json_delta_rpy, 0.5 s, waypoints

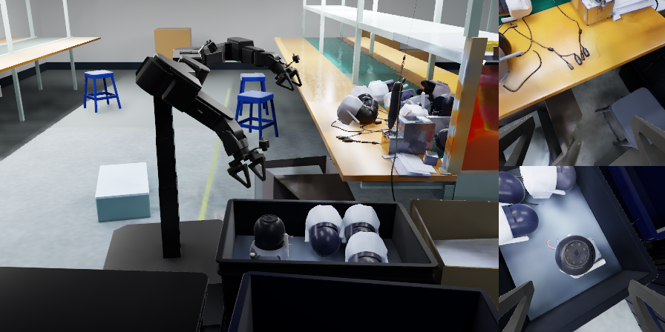R 309 -600 71, 40 -42 -81, -60 -80 11, 100. L 600 130 236, 62 -38 -69, -54 -84 -1, 99. Base. Camera 99 -2050 658, 12 93 -34, 99 -13 0

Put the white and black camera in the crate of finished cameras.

{"right": {"position": {"x": 1.0, "y": 1.6, "z": 1.2}, "rotation": {"roll": 0.1, "pitch": -0.1, "yaw": 0.3}}, "left": {"position": {"x": 0.1, "y": 0.0, "z": -0.1}, "rotation": {"roll": 0.1, "pitch": 0.1, "yaw": 0.0}, "grip": 1.00}}
